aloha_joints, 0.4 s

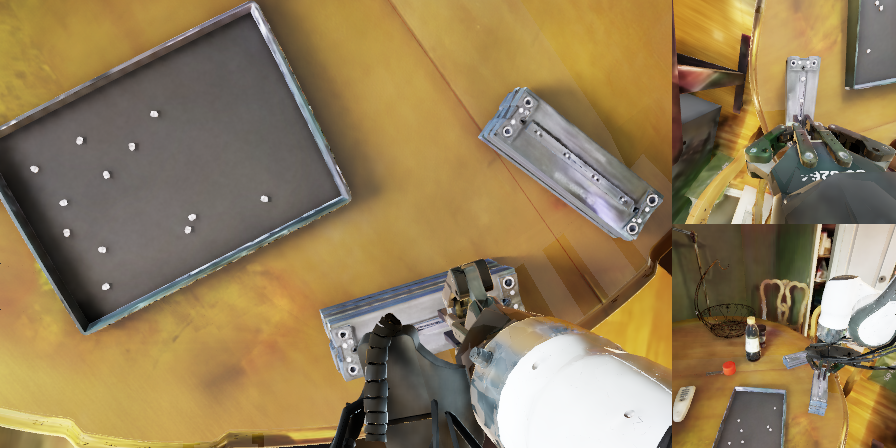R joints -1 12 5 -147 -5 159 80, 444 29 82, -1 0 -100, 96 29 -1, 16. Camera 583 223 681, -9 -15 -98, 2 -99 15
[-0.026, 0.205, 0.082, -2.570, -0.082, 2.783, 1.389, 0.19]

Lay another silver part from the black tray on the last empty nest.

[-0.031, 0.160, 0.090, -2.577, -0.068, 2.745, 1.378, 0.25]
